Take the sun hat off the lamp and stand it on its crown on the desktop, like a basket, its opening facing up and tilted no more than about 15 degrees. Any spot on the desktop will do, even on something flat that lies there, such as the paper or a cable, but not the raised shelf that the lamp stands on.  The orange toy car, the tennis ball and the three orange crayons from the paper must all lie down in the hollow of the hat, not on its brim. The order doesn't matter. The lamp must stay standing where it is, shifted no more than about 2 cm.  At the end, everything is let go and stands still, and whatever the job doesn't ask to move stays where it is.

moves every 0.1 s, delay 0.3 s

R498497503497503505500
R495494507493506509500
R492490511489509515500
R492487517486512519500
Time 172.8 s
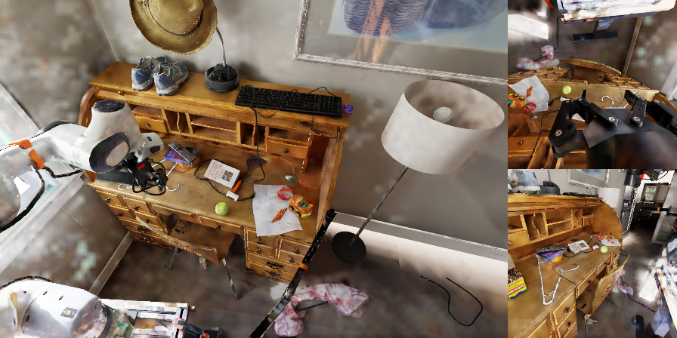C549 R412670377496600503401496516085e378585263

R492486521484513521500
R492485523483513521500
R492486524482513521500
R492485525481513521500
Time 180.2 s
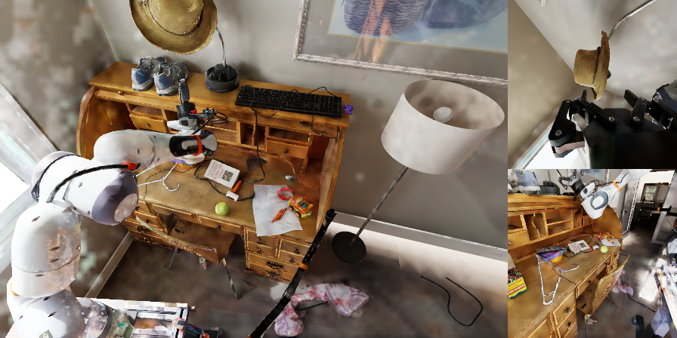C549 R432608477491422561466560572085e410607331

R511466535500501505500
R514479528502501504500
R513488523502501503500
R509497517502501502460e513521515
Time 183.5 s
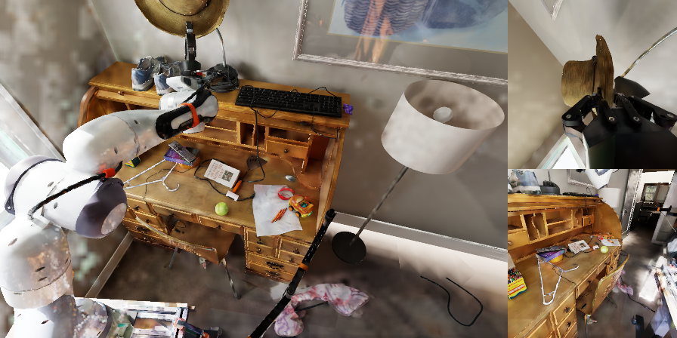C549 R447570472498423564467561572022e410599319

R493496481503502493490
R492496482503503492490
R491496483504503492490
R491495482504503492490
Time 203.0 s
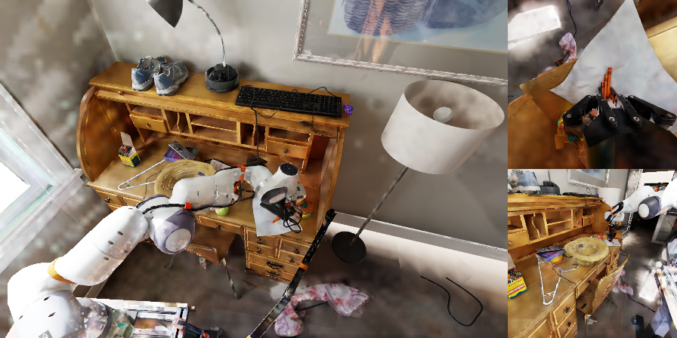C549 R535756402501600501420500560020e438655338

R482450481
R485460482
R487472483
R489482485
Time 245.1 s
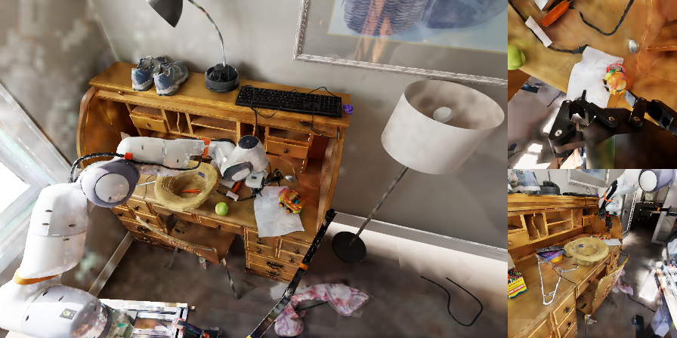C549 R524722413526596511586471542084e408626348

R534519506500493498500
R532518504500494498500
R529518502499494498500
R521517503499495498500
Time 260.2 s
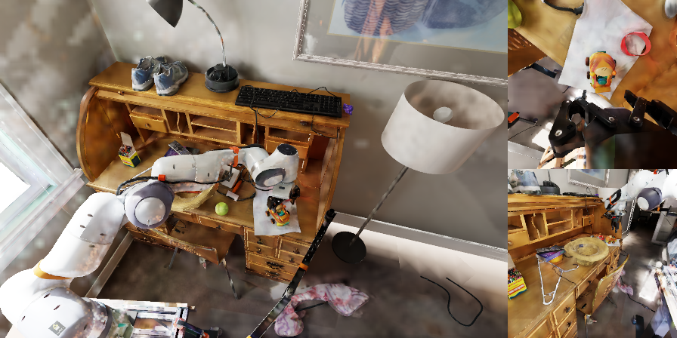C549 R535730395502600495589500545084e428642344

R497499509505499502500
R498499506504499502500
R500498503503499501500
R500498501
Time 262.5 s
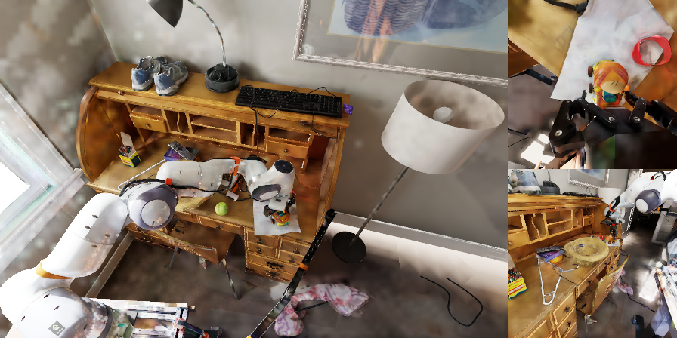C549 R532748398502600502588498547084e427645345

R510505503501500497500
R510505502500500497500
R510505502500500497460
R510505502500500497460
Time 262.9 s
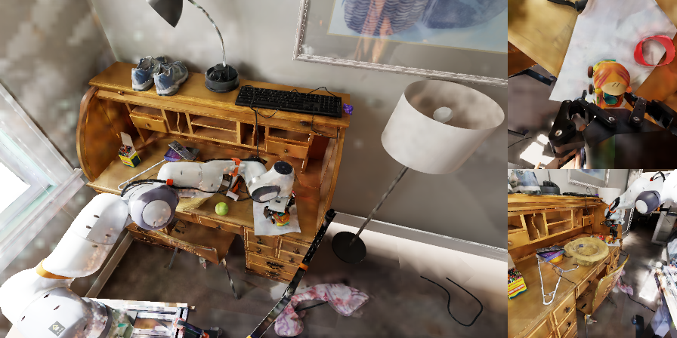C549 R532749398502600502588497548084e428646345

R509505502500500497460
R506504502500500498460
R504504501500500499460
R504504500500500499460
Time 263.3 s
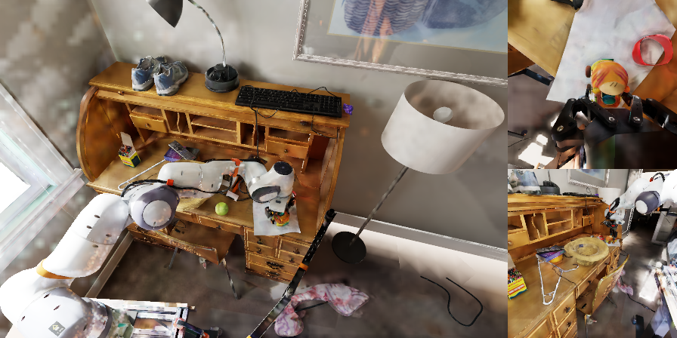C549 R533749398504600502588496548065e428646345

R503504500500500499460
R502504500500500499460
R501504499
R501504499
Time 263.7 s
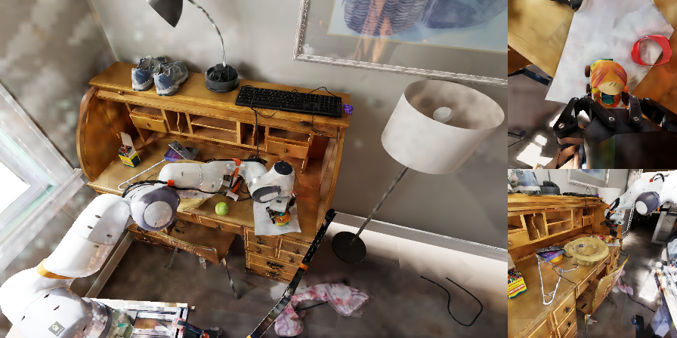C549 R534749398504600503588495548064e428647345

R501504499
R501504499
R501495499
R501486499
R500472499
R500459499
R498454499
R493452498
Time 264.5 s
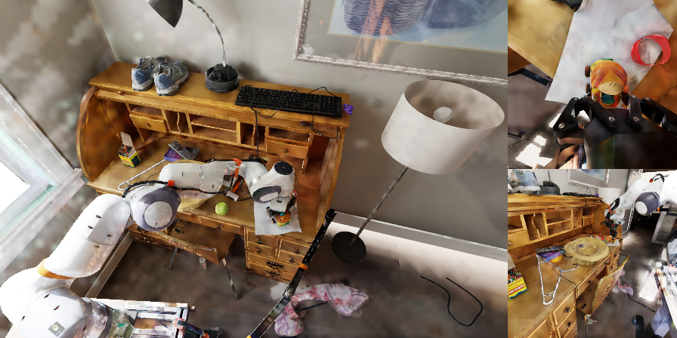C549 R535749399505600503588494548064e428647345

R488461497498500503490
R486471495498500504490
R485480493497500504490
R486484492497500504490
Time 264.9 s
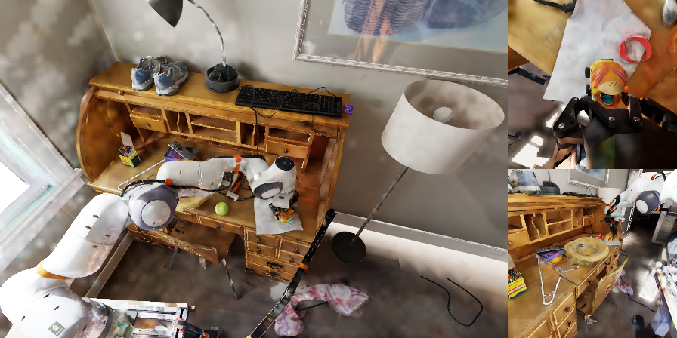C549 R538740400508600505587491548064e428645344

R486485492497500504490
R486485492497500504490
R488485493497500503490
R491488495
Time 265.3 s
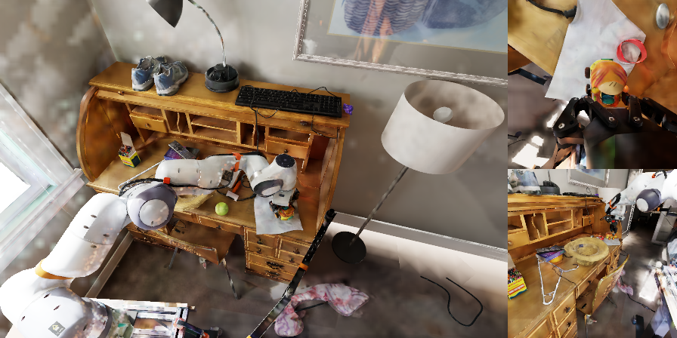C549 R537739400507600505587492548064e428643344

R493493496
R496498497
R499502498
R501503499
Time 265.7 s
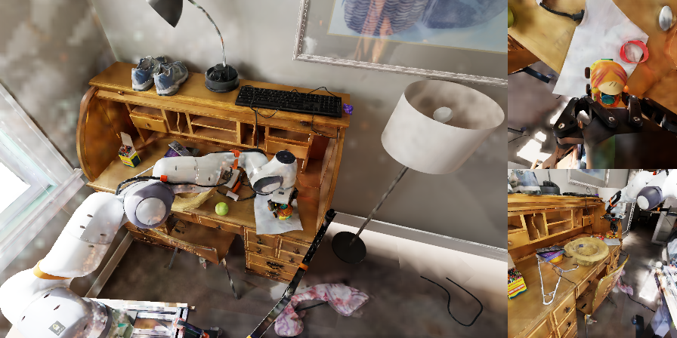C549 R535735399504600502587495549064e427641344

R502502501
R503501502
R503501502
R503501502
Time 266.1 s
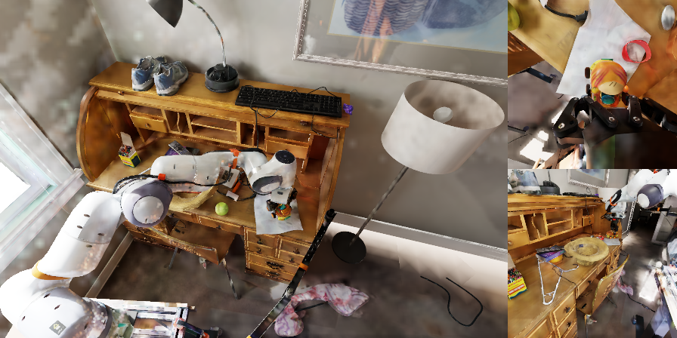C549 R533735398504600502588496548064e426639344

R503501502
R503501502
R503501502
R503501502
R493491505501501499490
R482482508501502499490
R467470511500503500490
R455460511500504500490
R447454510501505501490
R442453507501505502490
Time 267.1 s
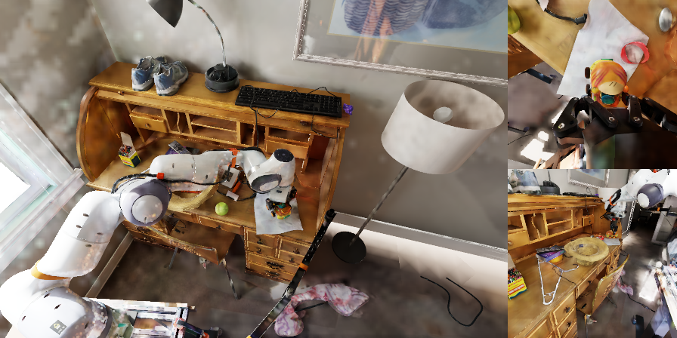C549 R530731401505600502588495547064e421635345

R440455504501505503490
R439457502501506503490
R440465501501506504490
R441471501501506504490
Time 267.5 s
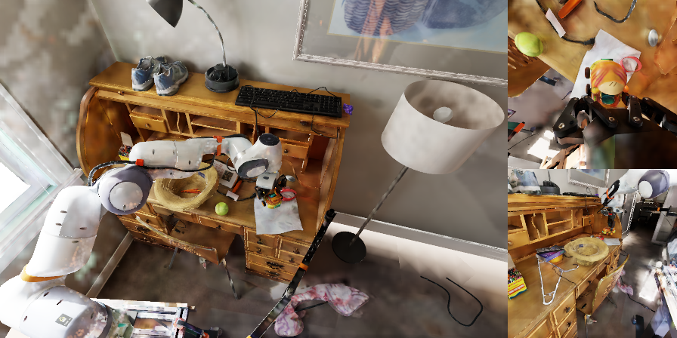C549 R519719406507600501590493543064e412627346

R447478499501505504490
R448484500501505504490
R448487501501505504490
R450489501501505503490
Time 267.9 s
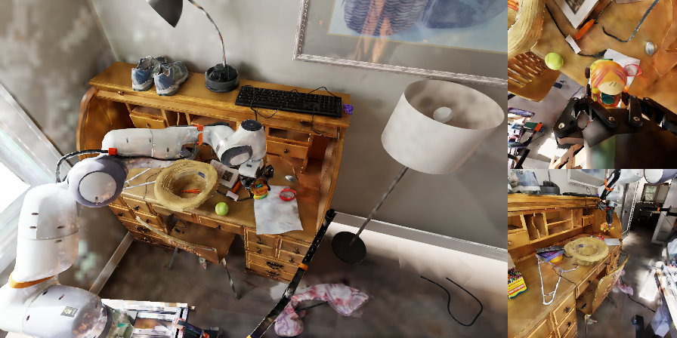C549 R504709410506600501592494539064e401617345

R449492503501505503490
R448494504501506502490
R449495505501506502490
R449496506501506501490e478477481
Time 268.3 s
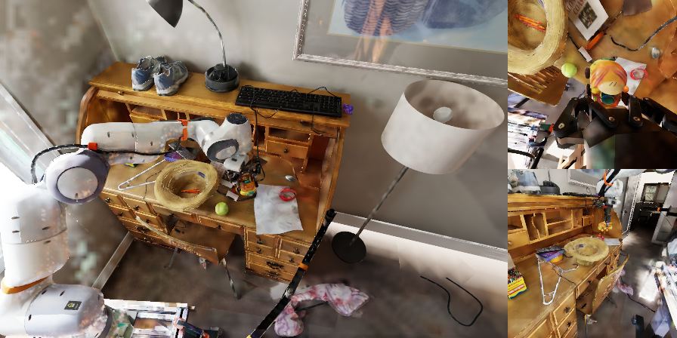C549 R490706413504600500594496534064e393611343

R450497506502506501490e480478480
R451497506502506502490
R450497506503506502490
R450496507503506502490
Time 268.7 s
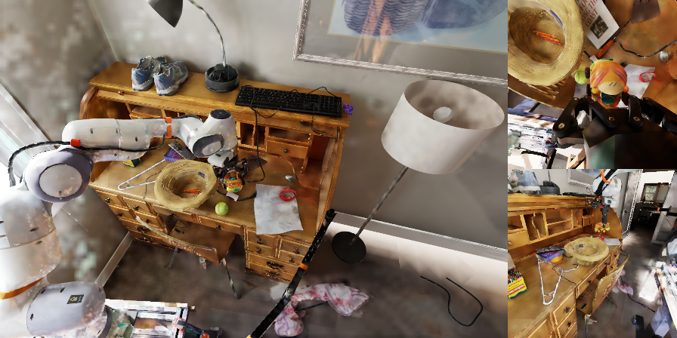C549 R476706416504600499596496529064e386607340

R451496506502505502490
R451496506502505502490
R451496507502506502490
R453496506502506501490
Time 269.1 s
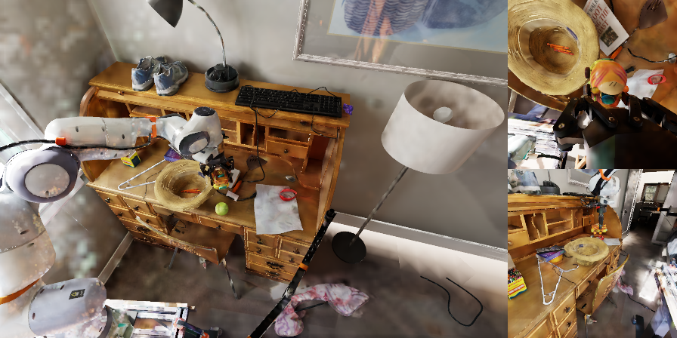C549 R462706420503600499597497523064e380604337

R453496507502506501490
R453496507502506501490
R454496507502506502490
R454499507502506502490
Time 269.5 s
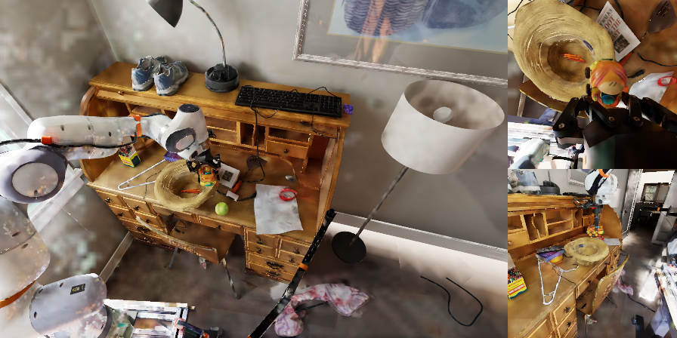C549 R447706423503600498598498518064e375602335

R455501507502506502490
R458502506502506502490
R464513505502505501490
R469524504502504501490
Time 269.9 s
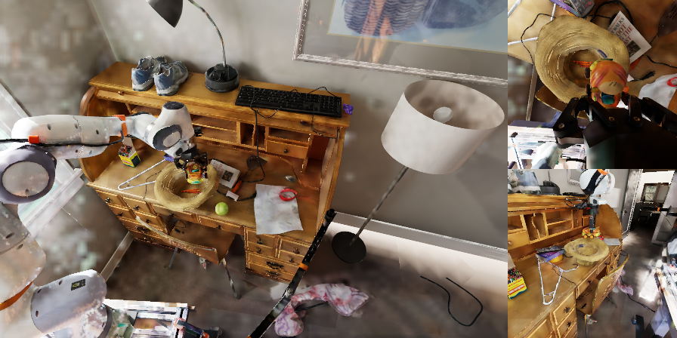C549 R433707427502600498599499513064e370601333

R477526503502503502490
R486535502502503502490
R493541503503503502490
R498536503503502502490
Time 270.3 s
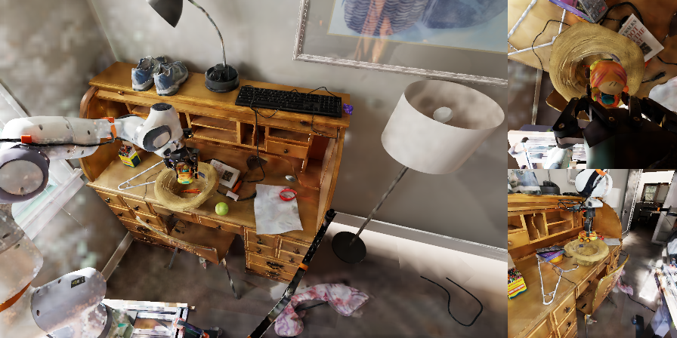C549 R423712428502600498600498509064e367601333

R501541503503501501490
R502543504503500502490
R502536505503500502490
R502536504502499502490
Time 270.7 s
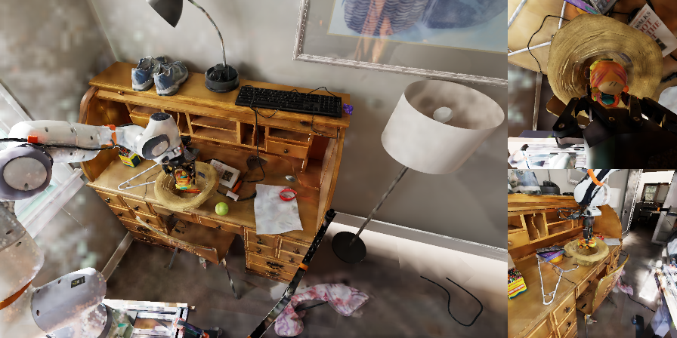C549 R421722428502600498600498507064e365604336

R502533505502499502490
R501530505503499502490e508512513
R502526506503499502490e508511512
R502522506503499502490
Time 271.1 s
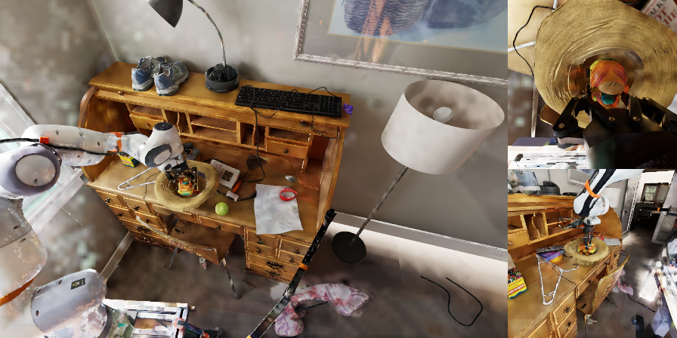C549 R421733428502600497600498506064e364609341

R502517506503499503490
R502514507503499503490
R502512507503499503490
R502511507503499502490
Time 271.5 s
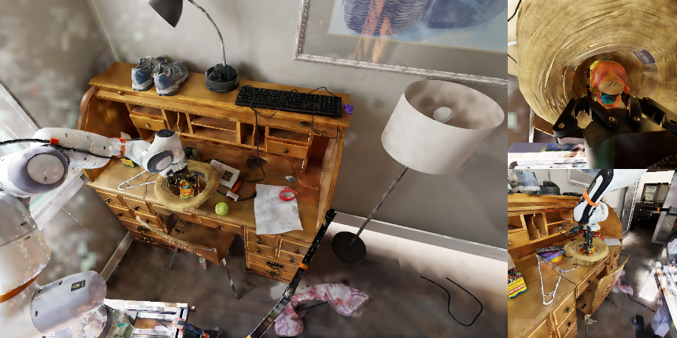C549 R421740427503600497600498507064e365612344

R502512507503499502490
R501512507503500502490
R501510507503500502490
R502507507503499502490
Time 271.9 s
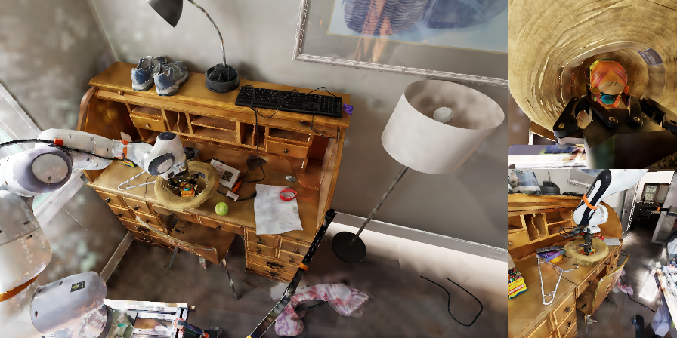C549 R421743427502600497600498507064e365613345

R502504507503499502490
R502502507503499503490
R502501507503499503490
R502502506503499503490
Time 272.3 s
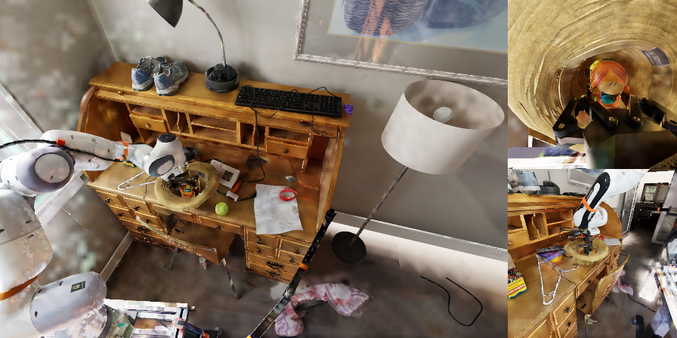C549 R421745427503600497600497507064e365614346

R502502505502500502490
R501501503
R500501502
hold
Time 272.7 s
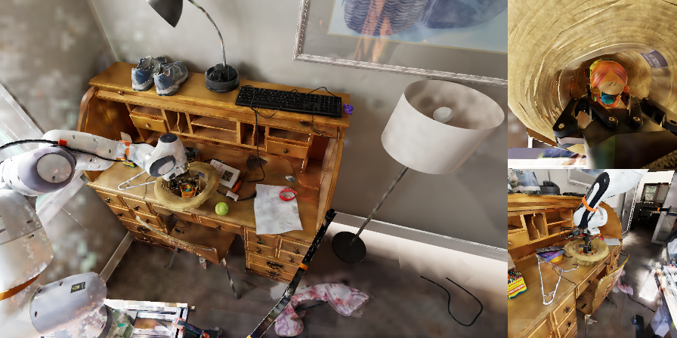C549 R421745429501600499600500507064e366615346

hold
hold
hold
hold
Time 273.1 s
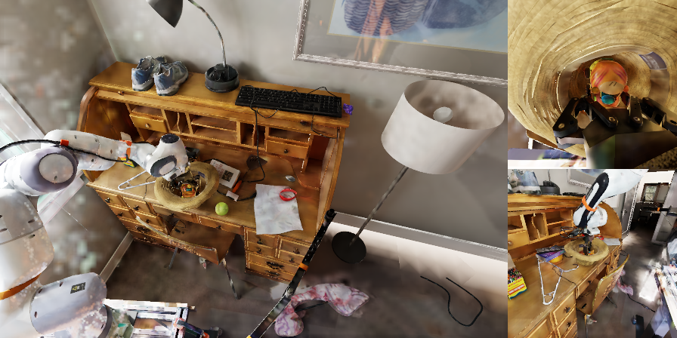C549 R421746429500600500600500507064e366615347

hold
R500499500500500500514
R500499500500500500513
R500499500500500500513
R500500500500500500508
R500500499
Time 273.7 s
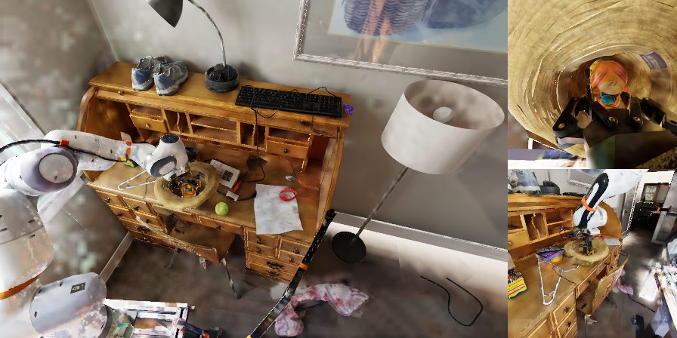C549 R421746429500600500600500507069e366615347

R500500498
R500500498
R500500498
R500501498
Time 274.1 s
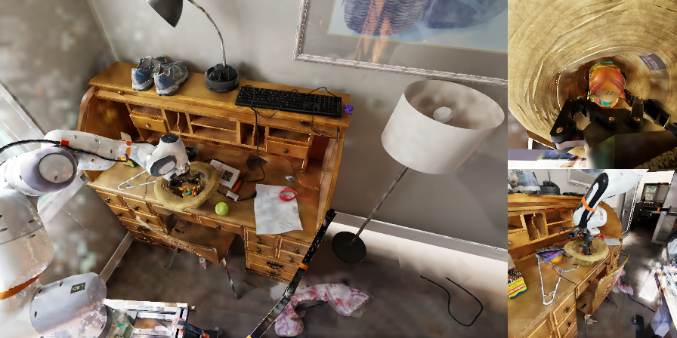C549 R421745430500600500600500507077e366615347

R500500498
R500500498
R500485498
R500469498
R499445498
R496425496
R502418489500495502500
R510420482501490503500
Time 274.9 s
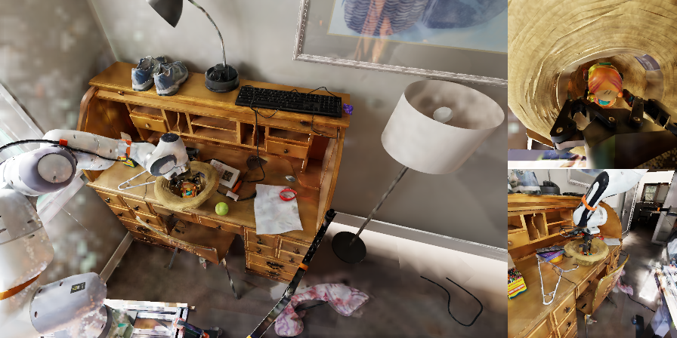C549 R423741431501600501600498507077e366612344

R522443472502485504507
R530466465502480505507
R524485467501482505506
R527494469501480504500
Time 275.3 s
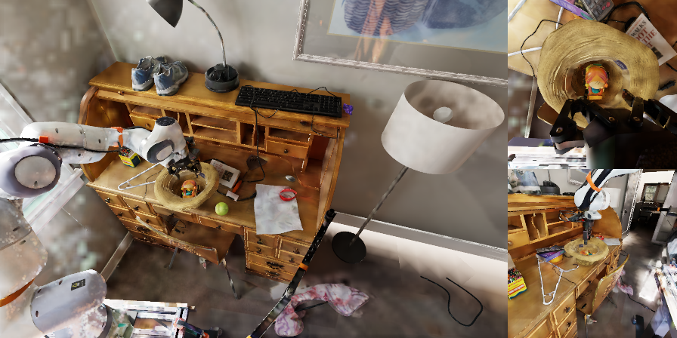C549 R427719431501600505599498515079e368604337

R528497472502478504500
R521497479503481503500
R524497479504480504500
R526496480506479505500
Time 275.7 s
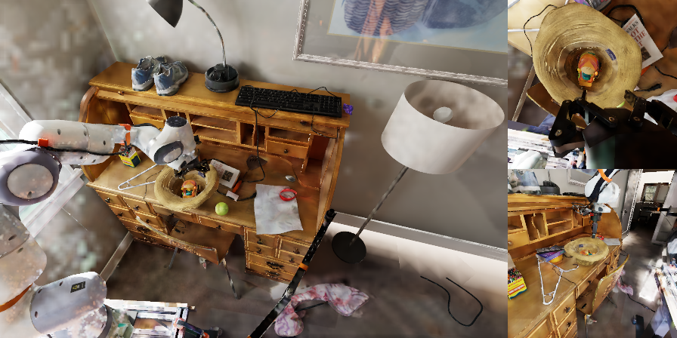C549 R438716422497600507594501533084e375599331

R521496484505482505500
R525495482506481505500
R526495480506479505500
R519495483505482505500
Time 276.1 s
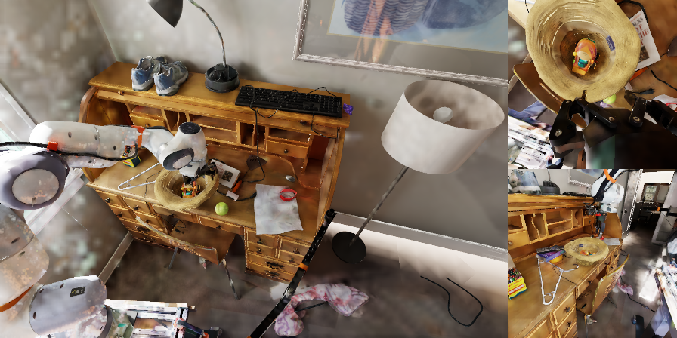C549 R448716416493599509586501551084e381598330

R522496481505481506500
R524497481505479506500
R519497486504482506500
R519507488503483505500
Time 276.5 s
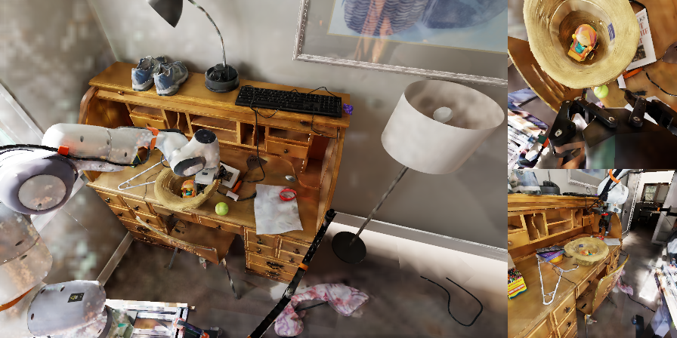C549 R457717411489599513575500566084e387598329

R517517491503485504500
R515524493502486504500
R514527494501488503500
R510519498499492503500
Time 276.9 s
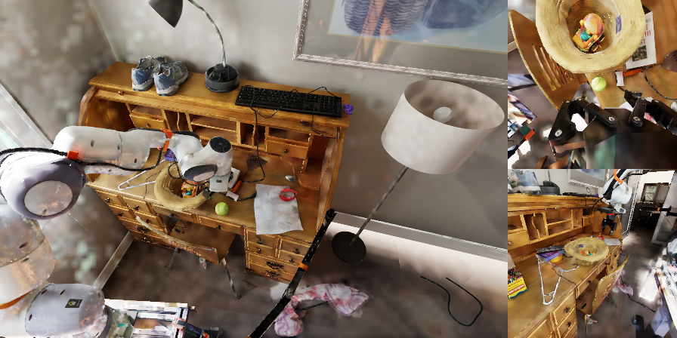C549 R464717406483597516563498578084e392599329

R505517501499494502500
R502514503499496502500
R500513503500497502500
R501512502500498502500
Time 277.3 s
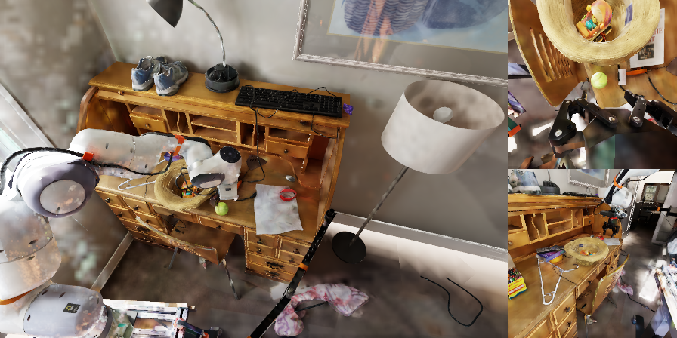C549 R468724403481597515556498583084e395601332

R502512502
R503511502500498502500
R503511502
R503511502
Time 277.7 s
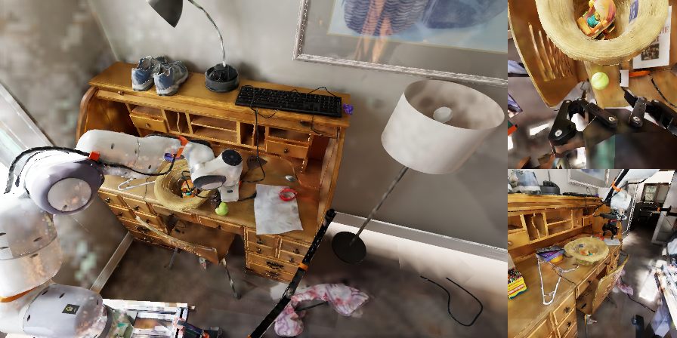C549 R468728403480597515555498584084e396603334

R503508502
R502506503
R502503503
R502502503
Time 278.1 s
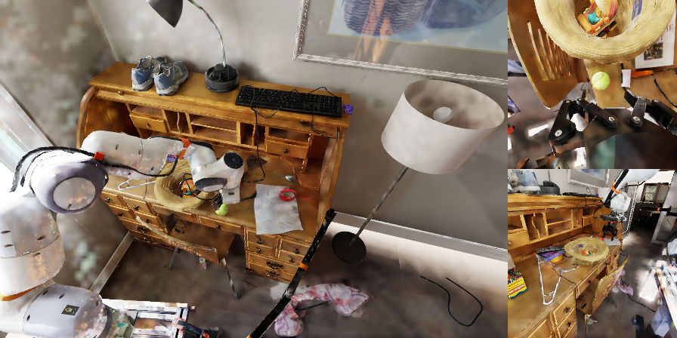C549 R468730403479597515554499584084e397605335

R502501503
R502501503
R501501502
hold
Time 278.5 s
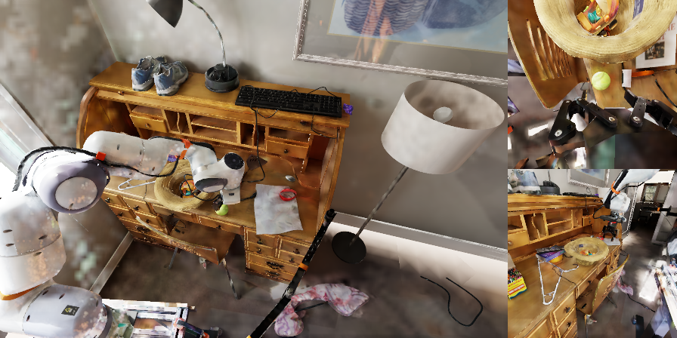C549 R468731403479597515554499584084e397605336

hold
hold
hold
hold
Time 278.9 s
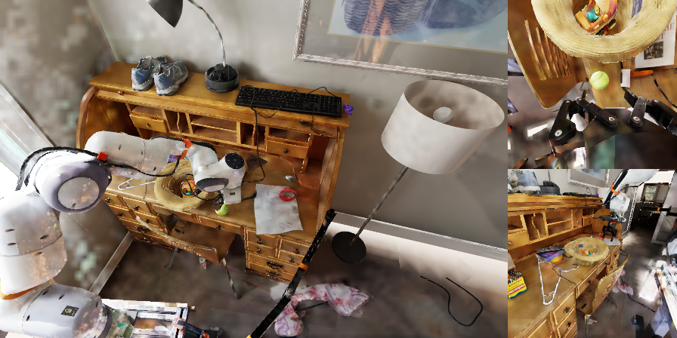C549 R469731404479597515553499585084e398606336

hold
hold
hold
R497511501
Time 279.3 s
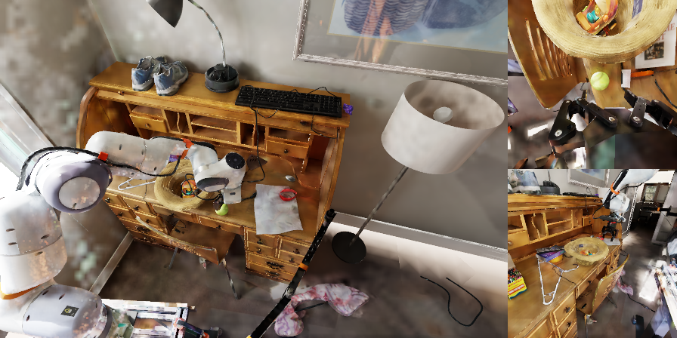C549 R469731404478597515553499585084e398606336

R493523503
R490537505
R490547506
R495541505
R498538505499500497500
R500533506500500497500
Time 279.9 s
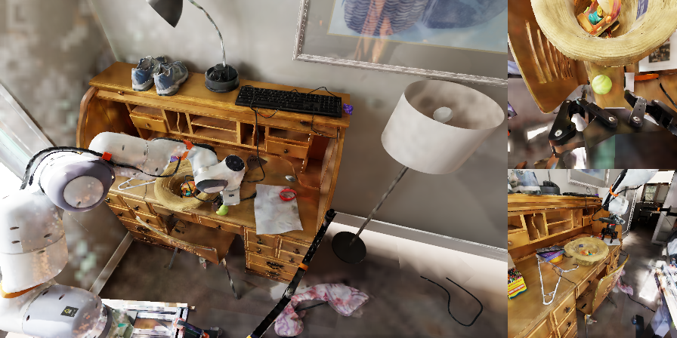C549 R465738405476596514553501585084e398609339

R502527507501501497500
R503523506501501496500
R505516504501501496500
R505511504501501497500
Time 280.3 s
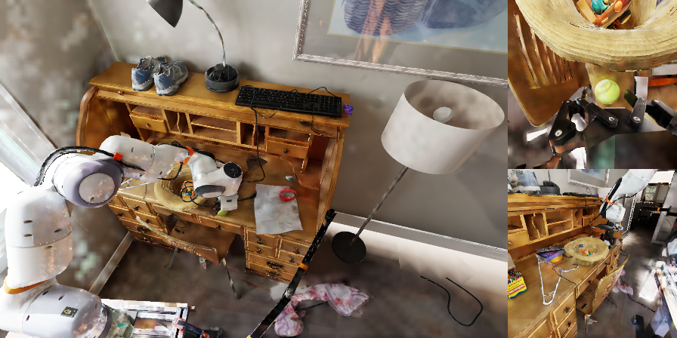C549 R462749406475596513552502585084e399614343

R505506504501501497500
R506504503501501497500
R506503502501501497500
R505503502501501497500
